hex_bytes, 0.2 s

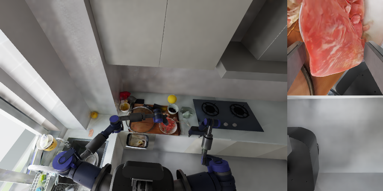R 511 1185 466, 0 100 0, 100 0 -8, 90. L 215 1118 597, 32 93 19, 56 -2 -83, 56. Camera 1311, 0 77 64, 100 -1 0

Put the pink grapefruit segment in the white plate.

8008008008008008000138808897F581F8437F364C
